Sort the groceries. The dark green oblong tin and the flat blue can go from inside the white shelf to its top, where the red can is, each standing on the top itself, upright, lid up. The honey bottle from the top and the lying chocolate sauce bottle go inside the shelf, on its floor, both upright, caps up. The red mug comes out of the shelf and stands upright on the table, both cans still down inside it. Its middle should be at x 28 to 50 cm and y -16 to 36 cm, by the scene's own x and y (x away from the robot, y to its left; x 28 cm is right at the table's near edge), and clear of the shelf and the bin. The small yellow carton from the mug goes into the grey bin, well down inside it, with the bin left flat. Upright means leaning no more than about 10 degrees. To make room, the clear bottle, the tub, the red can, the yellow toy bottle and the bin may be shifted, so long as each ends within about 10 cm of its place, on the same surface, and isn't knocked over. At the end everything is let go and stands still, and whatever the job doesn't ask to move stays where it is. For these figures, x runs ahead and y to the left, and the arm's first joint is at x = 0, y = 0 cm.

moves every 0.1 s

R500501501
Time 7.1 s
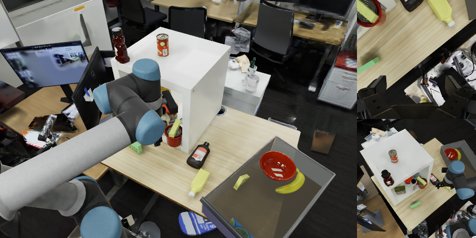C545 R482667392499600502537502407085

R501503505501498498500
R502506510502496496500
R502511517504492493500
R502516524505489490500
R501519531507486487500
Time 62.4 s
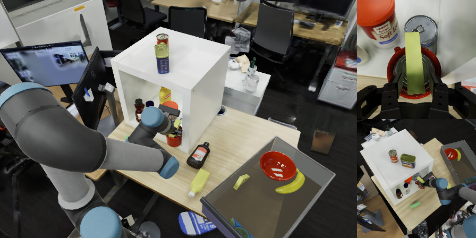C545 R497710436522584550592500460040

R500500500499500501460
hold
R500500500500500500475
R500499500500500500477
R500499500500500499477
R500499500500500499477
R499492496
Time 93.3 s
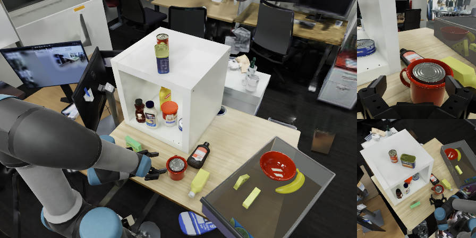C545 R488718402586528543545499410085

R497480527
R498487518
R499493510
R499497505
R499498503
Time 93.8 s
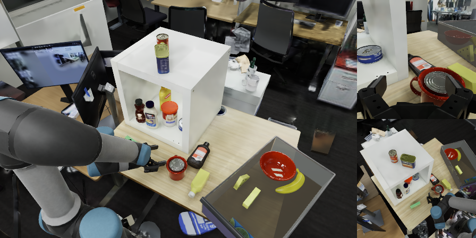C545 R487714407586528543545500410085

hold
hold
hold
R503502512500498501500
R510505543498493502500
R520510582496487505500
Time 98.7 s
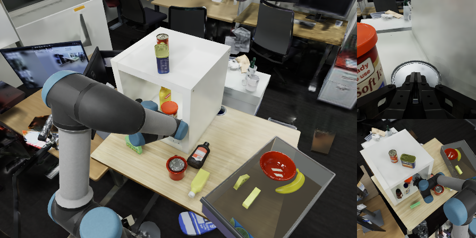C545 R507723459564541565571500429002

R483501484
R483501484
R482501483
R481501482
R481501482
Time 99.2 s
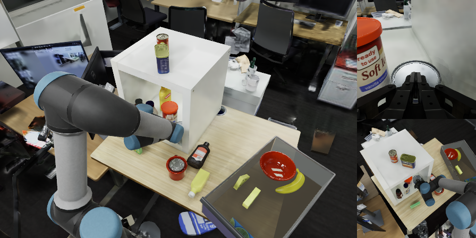C545 R503723454564541565571500429002

R482501483
R483501484
R484501485
R485501486
R487501487
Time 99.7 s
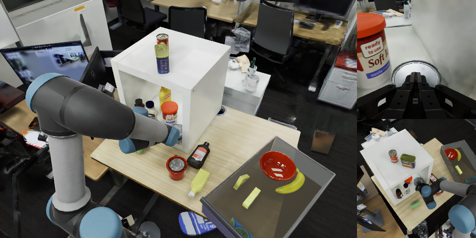C545 R498723450564541565571500429002

R488501489
R489501490
R490501491
R490501491
R491501492
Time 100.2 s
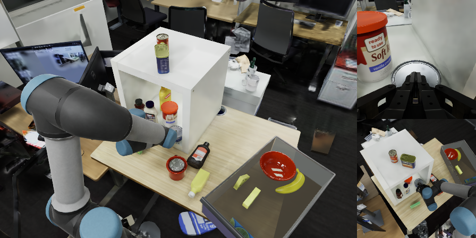C545 R496723447564541565571500429002

R491501492
R492501493
R494500495
R495499496
R496493497
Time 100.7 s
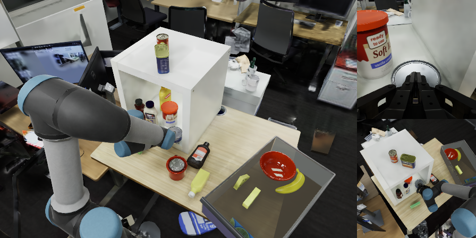C545 R495723446564541565571500429002

R497487498
R497487499
R498489500
R499492501
R499495501
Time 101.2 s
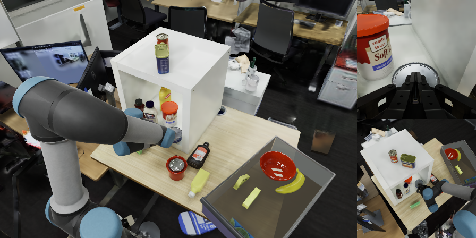C545 R494721445564542564571500429002

R499496501
R499497501
R499498501
hold
hold
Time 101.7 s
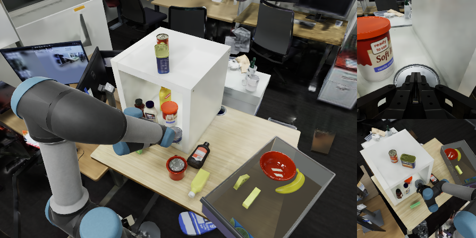C545 R494719445564541565571500430002

hold
hold
R500501500501500499540
R500500499502500498540
R500501499503500497540
R499501498503500496540
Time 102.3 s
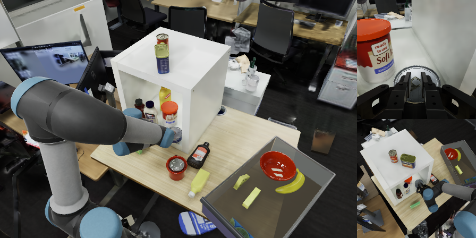C545 R494719445565539565571500430023

R499501498504500496540
R498502498504501496540
R498502497504501496540
R498503497504501495540
R500509499502501496531
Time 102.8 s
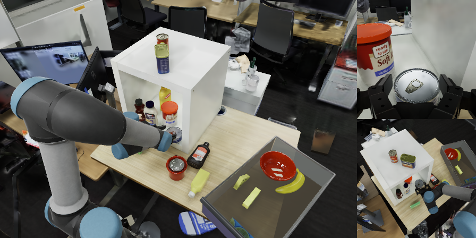C545 R494718445567532567570501429075

R502514500501500498516
R503518501
R504520502
R504521502
R504520502
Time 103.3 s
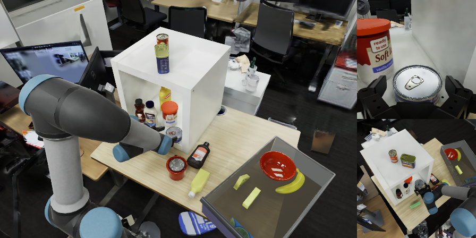C545 R495722446567531567571501429085

R504518501
R504516501
R505514502
R505513502
R505512503
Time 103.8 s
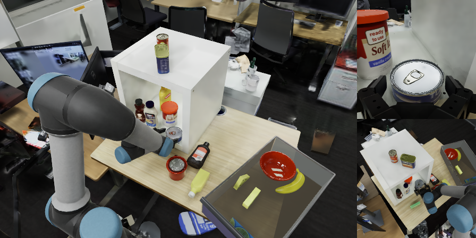C545 R496726447567531567571500429085

R506510503
R506508503
R506506503
R506505503
R505505503
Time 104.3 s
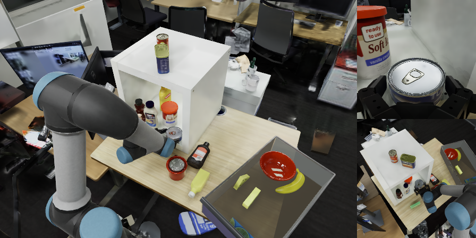C545 R497728448567531567571500429085

R505505503
R504505503
R504504503
R504504502
R504503502
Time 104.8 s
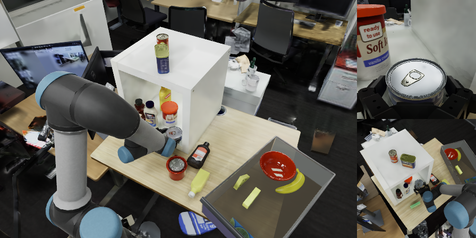C545 R498729449567531567571500429085

R504503502
R504503502
R504503502
R504503502
R504503502
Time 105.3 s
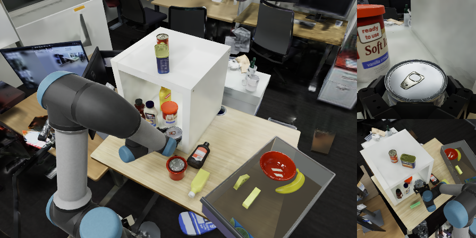C545 R499729450567531567571500429085

R504504502
R504504502
R504504501
R503503500
R502503500
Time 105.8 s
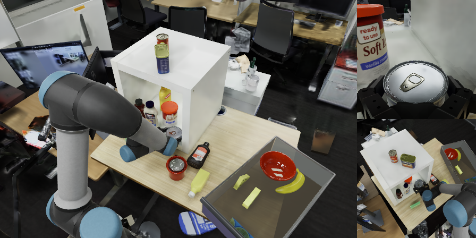C545 R500729451567531567571500429085

R502503499
R501503499
R501503499
R501502499
hold
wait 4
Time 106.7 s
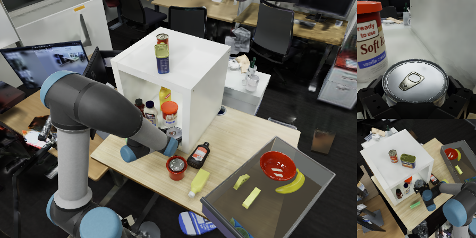C545 R500730451567531567571500429085

R499499500500500499460
R499499500500500499460
R499499500500500500460
R499500500
R499500500500500500460
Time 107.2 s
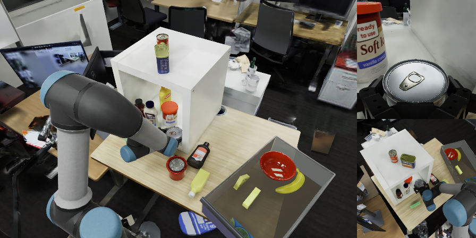C545 R500729451568531567570500429083

R499500500500500500460
R499500500500500500460
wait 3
R499492499
R498484497
R493469490
R488456484
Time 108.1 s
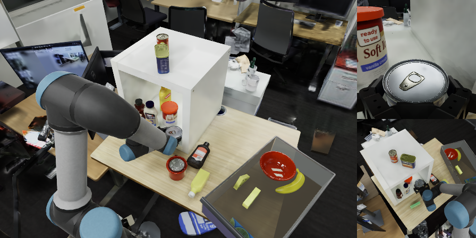C545 R499726450567532567570500429083

R483441476
R478430471
R476422467
R475418465
R481436473
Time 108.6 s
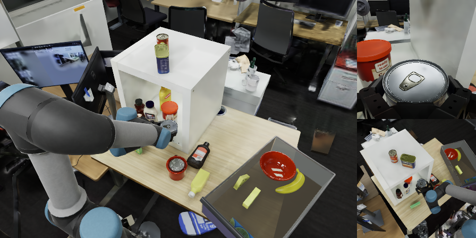C545 R493706441567532567570500429083

R483434474501498500490
R486431474501496500490
R490422475501494500490
R494414476501492500490
R497431482500493499490
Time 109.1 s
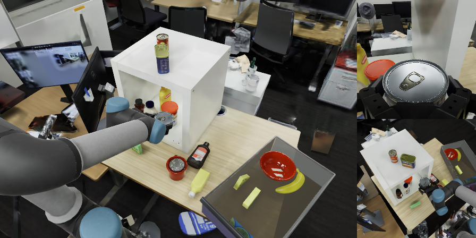C545 R489685434564532570574500432083

R501428484500491499490
R505425485500489499490
R508417485501487499490
R510410485501486500490
R508428488501489500490
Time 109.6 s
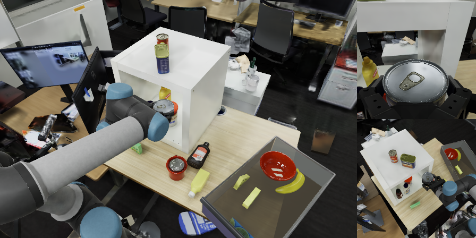C545 R491663429555532577581500441083

R508427488501489499490
R509425488501489499490
R512426493501488499490
R516427499501488499490
R517440505500490499490
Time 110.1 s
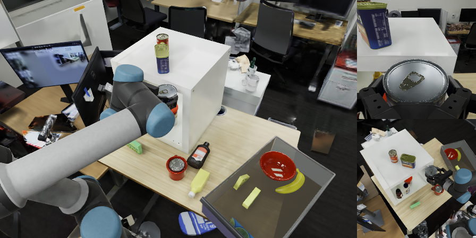C545 R494642427546531583588500452083

R518453510500492499490
R518468514500495499490
R517478516500496500490
R517486518
R516490518
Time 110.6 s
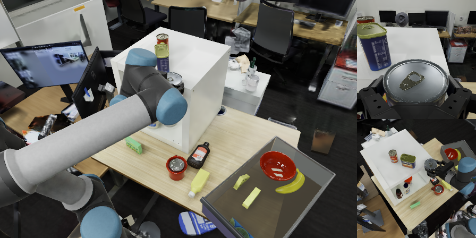C545 R498632431541531586590500457083

R516494519
R515497520
R515499521501499499490
R515500521
R515500521
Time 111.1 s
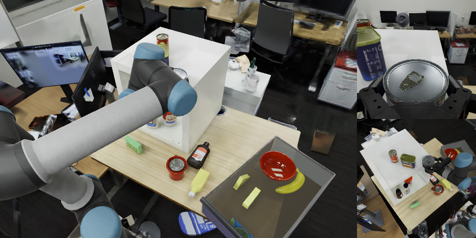C545 R502632437540531586591500458083

R514500521
R514500521
R513501520
R513501519500499500490
R512501518
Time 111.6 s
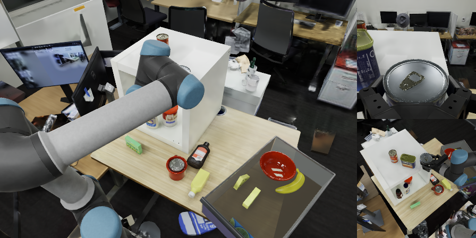C545 R506632443539531587591500459083

R512501516
R511500515
R510500514
R509500512
R508500511
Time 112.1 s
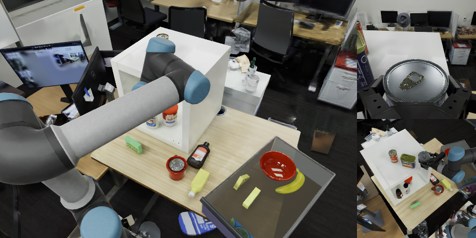C545 R509633447539531587591500459083

R507500510
R507500509
R506501508
R506501507
R505501507
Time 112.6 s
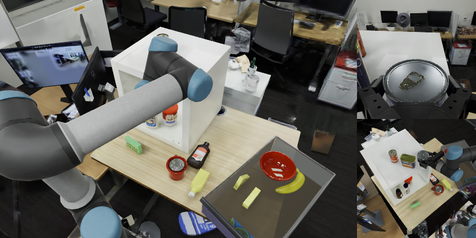C545 R510634450539531587591500459083

R505500506
R504500506
R504501504
R503501503
R503502502
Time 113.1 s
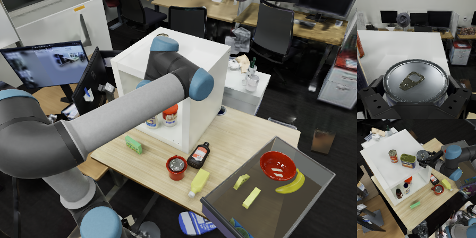C545 R511634451539531587591500459083

R502502502
R502503502
R502504502
R502504501
R501505501
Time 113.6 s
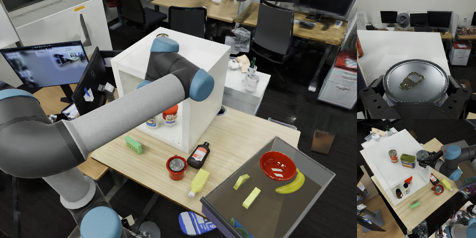C545 R511635452539531587591500459083

R501505501
R501505501
R501505501
R501504501
R501503501
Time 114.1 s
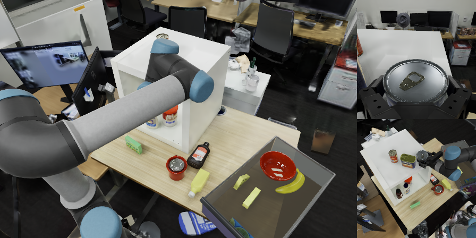C545 R511636452539531587591500459083

R501502501
hold
hold
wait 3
R501501500500500500514
hold
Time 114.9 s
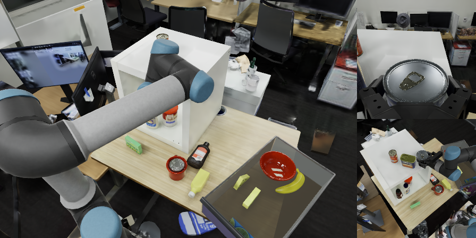C545 R512636452539531587591500459083

R501500500
hold
R498499495
R496498490
R494495486498499501500
